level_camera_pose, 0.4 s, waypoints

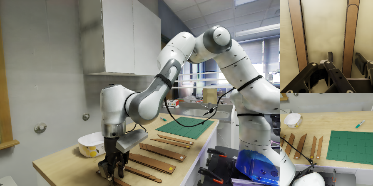R -101 350 483, 1 100 -2, -57 -1 -82, 42. Camera 362, 0 7 100, 100 4 0
R475588371501600498443499418042

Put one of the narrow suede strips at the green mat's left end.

R472586372500600500443500418042
